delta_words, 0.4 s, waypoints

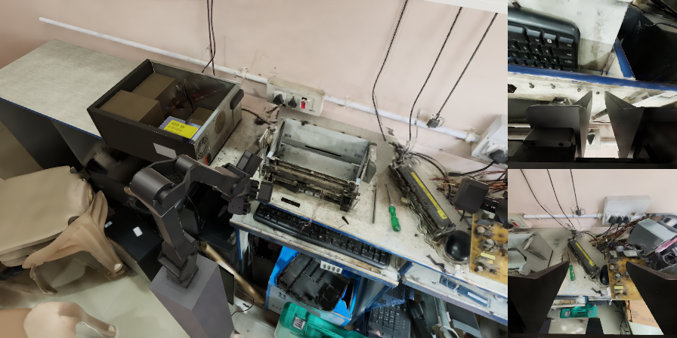R 511 548 356, 33 63 70, 90 2 -44, 86. L -28 830 596, 15 82 55, -96 -1 27, 18. Camera 844, 0 78 63, 100 1 0

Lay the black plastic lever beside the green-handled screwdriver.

R right 0 L left 1 up 10 near 3 cw 1 close 3
